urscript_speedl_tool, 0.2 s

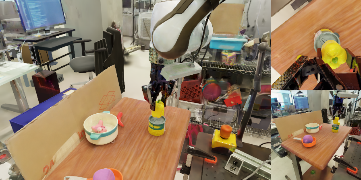R 83 367 586, -2 100 -1, -83 -3 -55, 46. Camera 486, 0 46 89, 100 0 0

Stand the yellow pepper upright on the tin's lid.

speedl(in_tool([-0.002, -0.005, 0.015, -0.01, 0.01, 0.00]), a=5)
rq_move(236)
